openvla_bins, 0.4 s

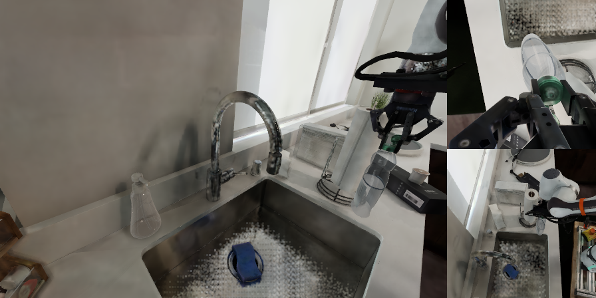R 441 -6 477, -6 92 39, -58 -35 74, 28. Camera 434, 5 -90 -42

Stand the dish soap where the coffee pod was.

166 127 135 128 124 127 0
